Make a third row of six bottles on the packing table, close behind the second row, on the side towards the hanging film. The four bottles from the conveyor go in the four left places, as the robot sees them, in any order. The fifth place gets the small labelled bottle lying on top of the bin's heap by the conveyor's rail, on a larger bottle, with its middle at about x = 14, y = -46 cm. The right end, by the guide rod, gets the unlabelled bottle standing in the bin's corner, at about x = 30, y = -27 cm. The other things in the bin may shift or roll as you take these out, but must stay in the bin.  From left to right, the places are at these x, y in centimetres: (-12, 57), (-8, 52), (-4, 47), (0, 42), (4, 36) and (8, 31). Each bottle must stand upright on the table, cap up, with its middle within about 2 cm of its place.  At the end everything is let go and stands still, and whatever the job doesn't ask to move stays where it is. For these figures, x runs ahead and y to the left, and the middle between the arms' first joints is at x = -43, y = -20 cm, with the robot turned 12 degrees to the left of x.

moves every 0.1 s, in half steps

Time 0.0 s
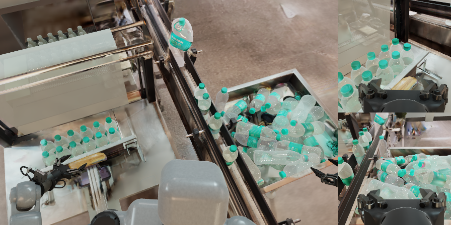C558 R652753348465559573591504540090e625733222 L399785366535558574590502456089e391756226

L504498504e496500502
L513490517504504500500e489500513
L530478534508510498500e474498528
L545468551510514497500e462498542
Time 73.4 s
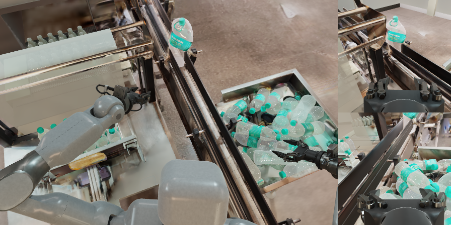C558 R620775380439558555573514566090e640746250 L475727421530558576593500464059e396670297

R357532593495460486500e538486632
R365524580495460478500e528466631
R378520566494462472500e520444625
R401514554496466464500e509424616
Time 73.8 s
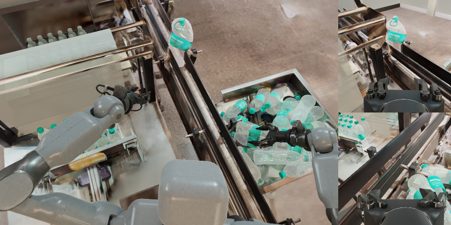C558 R596781394438569536556507582090e645738274 L475727421530558576593500464059e396670297

R426520541496470460500e498412600
R460510530495476456500e489394583
R494494526499484452500e480384561
R521486523501488450500e473382544
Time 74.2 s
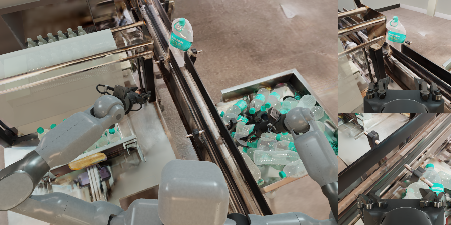C558 R590784400457586526544495589090e643720289 L475727421530558576593500464059e396670297

R545484513501494452500e468386526
R561474510501498454500e465394512
R568468504501502458500e464404500
R568466502502504464500e465418492
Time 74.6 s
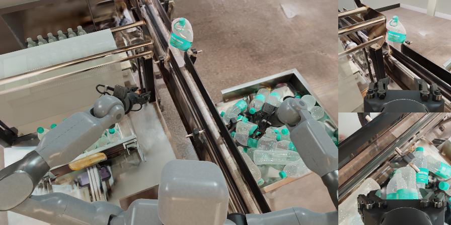C558 R602780402484595526540482590090e637701292 L475727421530558576593500464059e396670297

R564468498502504472500e469434488
R552472497503504480500e475452487
R532482498501502488500e485472491
R512492499502500494500e494488496
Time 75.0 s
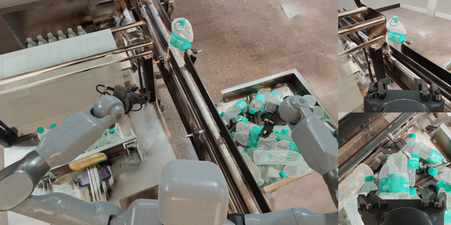C558 R611775401496596527540476589090e633693290 L475727421530558576593500464059e396670297

R504498500
hold
hold
hold
R500528508
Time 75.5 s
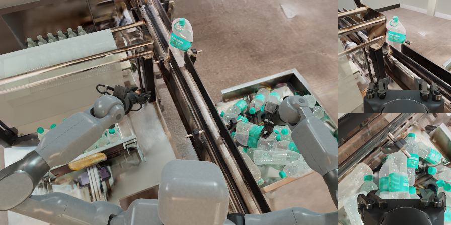C558 R611775401496596528540476589090e633692289 L475727421530558576593500464059e396670297

R501556518
R497578516e494500534
R494554508e487488525
R500552506
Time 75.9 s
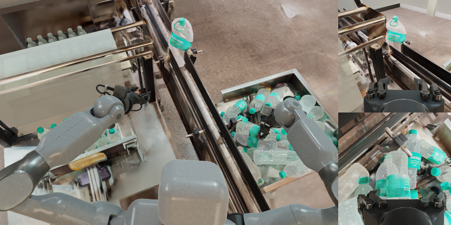C558 R611786405496596528540476588090e632692294 L475727421530558576593500464059e396670297

R499560516
R498552508
R496538504e487488523
R497528510e483482523
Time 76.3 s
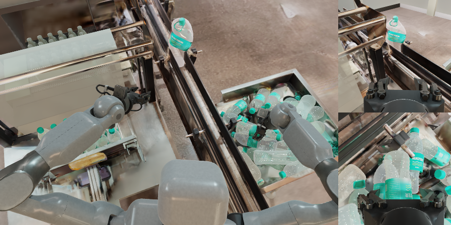C558 R610795408496596529540475588090e631692299 L475727421530558576593500464059e396670297

R506520502498502498460
R504508500498502500460
R502502500498502500460
R502502502500500500460
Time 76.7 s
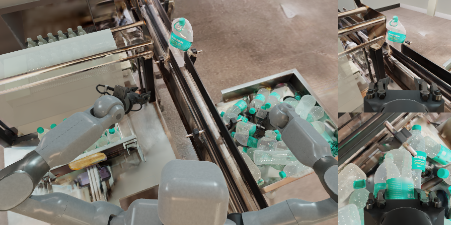C558 R610797407496596527540477589059e630691300 L475727421530558576593500464059e396670297

R502500504502500500460
R504500504502500500460
R504500504502500500460
R512484499
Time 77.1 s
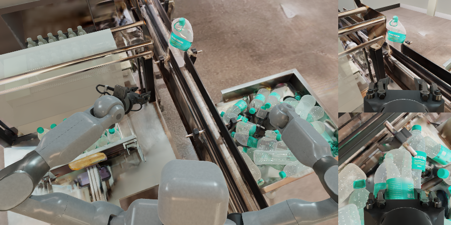C558 R610797407496596527540477589058e629691300 L475727421530558576593500464059e396670297

R520468495
R522430497e482464475
R516396501e472450474
R512372507
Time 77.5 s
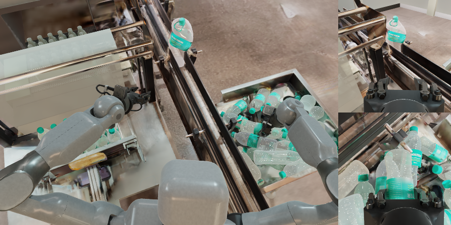C558 R613788404495597526540478589058e627686296 L475727421530558576593500464059e396670297

R507368510
R503416510
R499460512
R498490504
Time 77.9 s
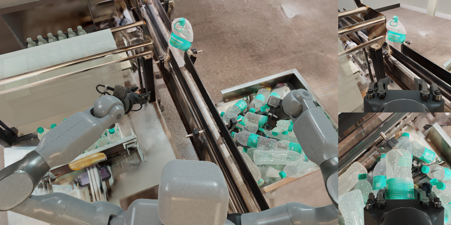C558 R614772405496596527540476589058e624681293 L475727421530558576593500464059e396670297

R498492502
R498494502
R498494504
R498494504
R498494502
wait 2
R500498504500498496490e496496504
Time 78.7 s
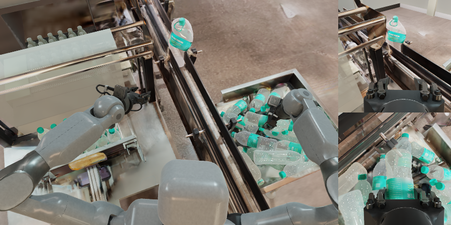C558 R614771406497596528540476589058e623680293 L475727421530558576593500464059e396670297

R507496514501494488490e491490511
R514492527507490476490e483484517
R519486543510482463490e475480524
R511478555511474453490e466474532
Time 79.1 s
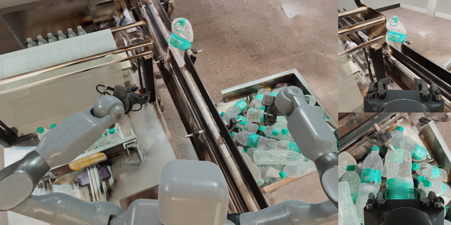C558 R617769411509594532529467590058e621678296 L475727421530558576593500464059e396670297

R498468574515468447490e458472541
R479456589518460441490e451470545
R450446603520450439490e443470552
R413442613520442437490e435472556
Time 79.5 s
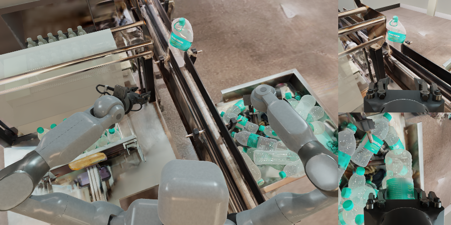C558 R614759429534579550487451586058e612672304 L475727421530558576593500464059e396670297

R373444616522436437490e432476562
R326452611522428439490e428480563
R283466595519422443490e424486563
R250484571517418447490e422490563
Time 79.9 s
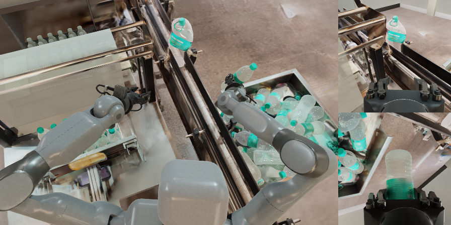C558 R575746454527550582423460550058e596668317 L475727421530558576593500464059e396670297

R226506541517416453490e422496561
R216530505514418459490e423502557
R220548471510420463490e427506555
R234556444508422469490e433510546
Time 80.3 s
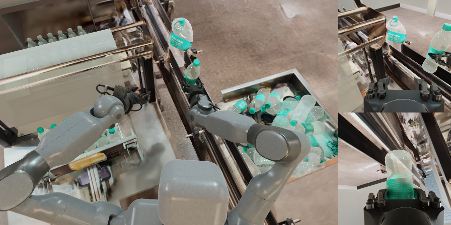C558 R519750453488539591402483494058e582668328 L475727421530558576593500464059e396670297

R265562422507430476490e438510540
R304562414503440480490e448512533
R345556415501450484490e458512527
R390540433501464490490e469510520
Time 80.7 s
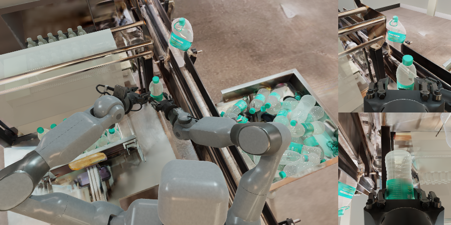C558 R481762436458540581411497455058e572670333 L475727421530558576593500464059e396670297

R437526458502480496490e481506513
R477510483500492498490e492504506
R496500498
R500494504
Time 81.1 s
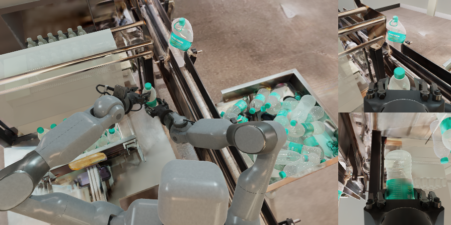C558 R476765432453542578414499449058e570671335 L475727421530558576593500464059e396670297

R500492506
R500492506
R500492506
R500494504
R502496502
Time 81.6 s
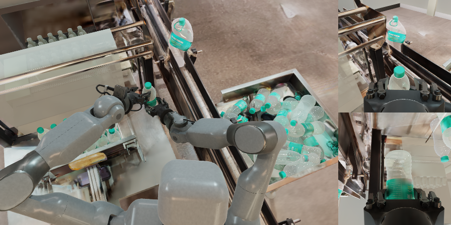C558 R476764432453542578414499449058e570671335 L475727421530558576593500464059e396670297

hold
hold
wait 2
L503506510
L505512520
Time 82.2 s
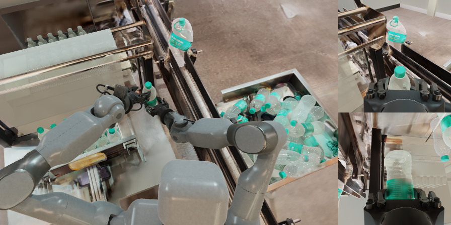C558 R476764432453541578414498449058e571671335 L475727422530558576593500464059e396670298

L507516522
L507512522
L507510520
L507506512
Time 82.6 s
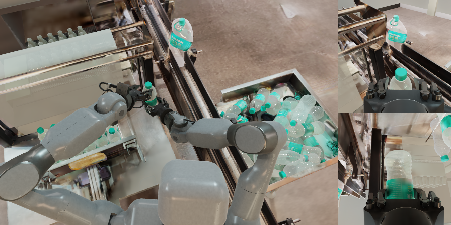C558 R476764432453541578414498449058e571671335 L476730426529558576593500464059e398669303

L507506510
L507506512
L505510514
L505508514
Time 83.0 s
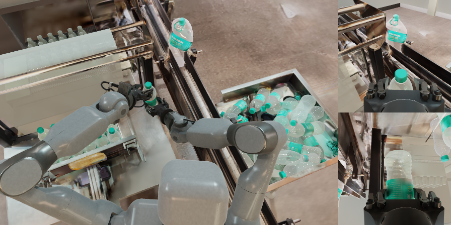C558 R476764432453541578414498449058e571671335 L477732429529558576593500464059e399669305

L505506512
L505504510
L504504508
L504504508
